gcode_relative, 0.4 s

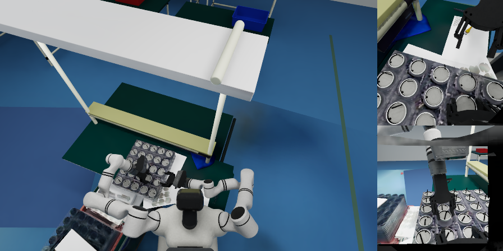R 272 158 166, 31 80 -51, 94 -35 2, 61. L 291 268 115, -1 -42 -91, -100 1 0, 47. Camera -123 14 1387, 55 0 -84, 1 -100 1

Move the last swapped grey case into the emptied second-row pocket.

T1 G91 G1 X22.1 Y-39.3 Z4.8 A8.9 B-3.5 C-6.8 S62.0
T2 G91 G1 X-0.5 Y0.4 Z-13.7 A0.0 B0.0 C0.0 S36.6
